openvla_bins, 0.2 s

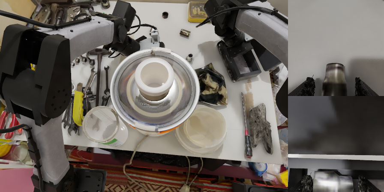R 341 -172 645, 63 8 77, 23 93 -29, 43. L 34 -117 652, 69 30 66, -9 94 -33, 39. Camera 600, -4 -33 -94

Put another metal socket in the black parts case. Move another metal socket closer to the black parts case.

128 125 117 128 128 128 137 123 124 118 126 127 126 108
